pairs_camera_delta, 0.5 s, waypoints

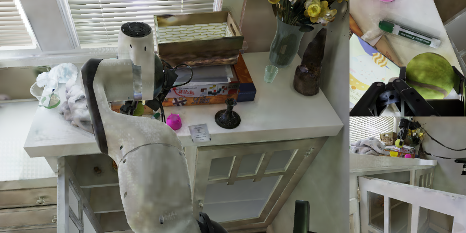R -133 -20 903, -14 51 85, -39 76 -52, 62. Camera 757, 0 -67 -74

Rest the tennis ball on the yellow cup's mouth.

position x=-36 y=+2 z=-9 rotation rx=-0.7 ry=-1.2 rz=-2.3 grip=-40
